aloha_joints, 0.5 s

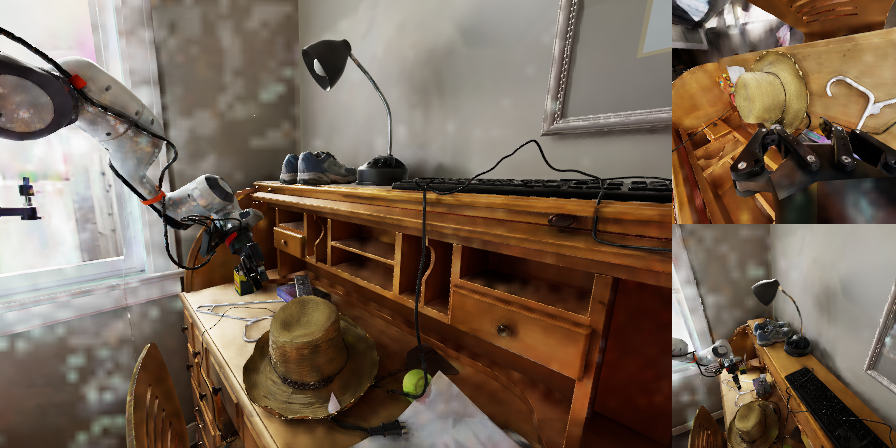R joints -14 40 27 -92 -60 106 52, 671 -60 159, -1 -66 -75, 23 73 -65, 60. Camera 239 -661 458, 77 61 -18, 62 -78 1
[-0.240, 0.699, 0.472, -1.600, -1.054, 1.849, 0.910, 0.71]

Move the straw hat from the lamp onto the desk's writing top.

[-0.235, 0.710, 0.468, -1.582, -1.053, 1.846, 0.907, 0.70]
